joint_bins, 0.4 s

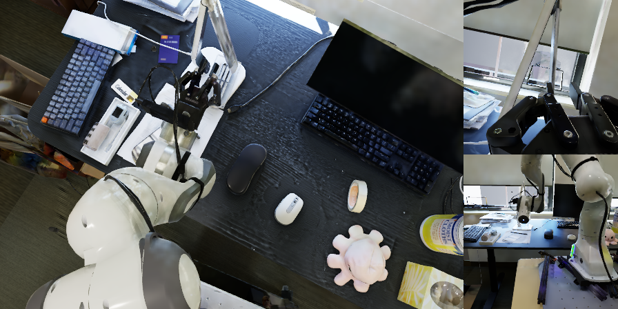R joints 51 37 -15 -120 -137 103 -20, 669 292 243, 98 -4 19, -8 -98 20, 29. Camera 324 84 1044, 19 8 -98, 38 -93 -1

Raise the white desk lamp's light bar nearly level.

130 128 126 128 128 129 129 81
